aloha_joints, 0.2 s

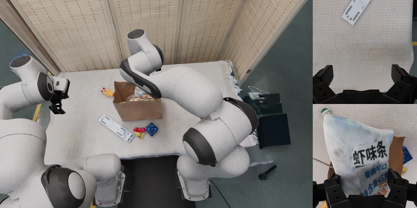R joints 8 -8 21 -120 -1 110 66, 441 -9 334, -2 -8 -100, -99 -14 3, 61. L joints 8 -35 17 -144 10 109 65, 327 420 341, 0 0 -100, -100 2 0, 85. Camera -122 -35 1132, 47 -2 -88, -6 -100 -1
[0.136, -0.619, 0.297, -2.510, 0.175, 1.899, 1.129, 1.00, 0.143, -0.133, 0.367, -2.094, -0.019, 1.913, 1.154, 0.72]

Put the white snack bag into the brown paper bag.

[0.136, -0.619, 0.297, -2.510, 0.175, 1.899, 1.129, 1.00, 0.163, -0.093, 0.393, -2.044, 0.033, 1.928, 1.245, 0.72]
